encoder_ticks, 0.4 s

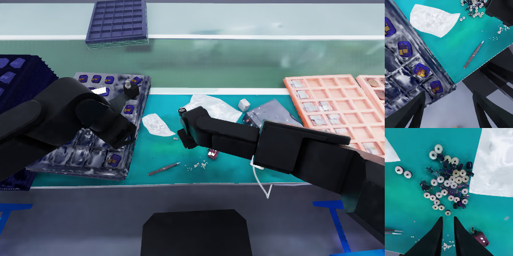R joints -38 9 78 -77 -48 -41 78, 486 -2 25, 0 -1 -100, 42 -91 1, 15. L joints 33 -48 -54 121 52 18 -88, 444 196 202, 13 -11 -98, -64 -76 0, 63. Torso joints 11. Base. Camera 221 22 603, 50 -3 -87, -5 -100 1
1612,2155,2934,1166,1505,1576,2940,15,2425,1498,1434,3428,2640,2257,1046,63,11,0,0,2048

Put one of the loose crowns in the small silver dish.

1609,2153,2948,1177,1473,1573,2910,15,2425,1498,1434,3428,2640,2257,1046,63,11,0,0,2048
